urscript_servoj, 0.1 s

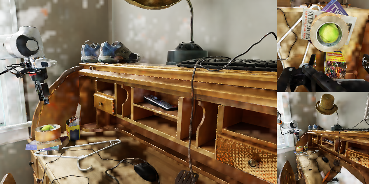R joints 2 30 23 -92 -17 125 44, 667 245 234, 10 -2 -99, 22 98 0, 78. Camera 236 -655 453, 78 59 -18, 61 -80 1
servoj([0.0297, 0.5238, 0.4075, -1.5983, -0.3039, 2.1764, 0.7617])
rq_move(17)

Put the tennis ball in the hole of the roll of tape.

servoj([0.0073, 0.4802, 0.4277, -1.6306, -0.2646, 2.1369, 0.7221])
